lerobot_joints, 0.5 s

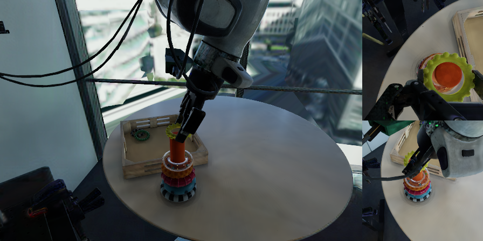R joints -16 16 2 -115 10 108 18, 481 -77 208, -34 25 -90, 58 81 1, 66. Camera 204 -437 487, 54 69 -48, 78 -63 -1
{"j1.pos": -15.7, "j2.pos": 15.6, "j3.pos": 2.2, "j4.pos": -115.2, "j5.pos": 9.7, "j6.pos": 108.0, "j7.pos": 17.7, "grip.pos": 75}

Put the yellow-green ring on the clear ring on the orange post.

{"j1.pos": -16.0, "j2.pos": 15.6, "j3.pos": 2.5, "j4.pos": -118.2, "j5.pos": 11.5, "j6.pos": 112.3, "j7.pos": 16.7, "grip.pos": 29}
